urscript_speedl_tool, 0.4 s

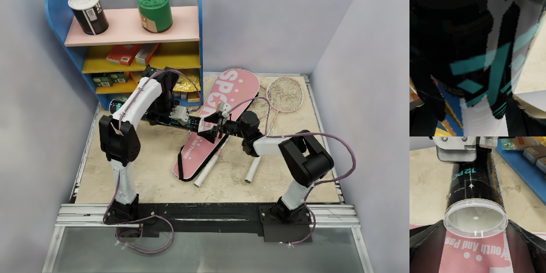R -10 786 487, -96 2 28, 29 0 96, 66. L -205 797 538, -8 100 1, -26 -1 -97, 66. Camera 954, 0 87 49, 100 0 0

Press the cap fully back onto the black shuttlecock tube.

speedl(in_tool([-0.001, 0.002, -0.023, 0.00, 0.00, 0.00]), a=5) # right
rq_move(178) # right
speedl(in_tool([0.000, 0.000, 0.000, 0.00, 0.00, 0.00]), a=5) # left
rq_move(180) # left
